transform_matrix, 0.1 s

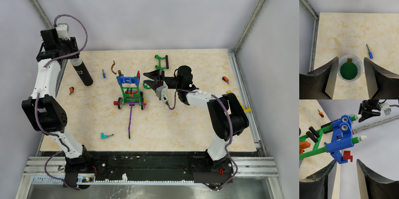R 363 4 231, 4 100 1, 38 -2 93, 36. L 522 382 259, 85 3 -52, 3 -100 -1, 48. Camera -158 -46 946, 49 4 -87, 1 -100 -4
right matrix: -0.925 0.379 0.038 0.363 0.032 -0.023 0.999 0.004 0.379 0.925 0.009 0.231; gripper: 0.036
left matrix: 0.525 0.030 0.851 0.522 0.006 -0.999 0.031 0.382 0.851 -0.012 -0.525 0.259; gripper: 0.048

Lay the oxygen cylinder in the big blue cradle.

right matrix: -0.925 0.379 0.038 0.363 0.032 -0.023 0.999 0.004 0.379 0.925 0.009 0.230; gripper: 0.037
left matrix: 0.503 0.012 0.864 0.517 0.008 -1.000 0.009 0.382 0.865 0.002 -0.503 0.270
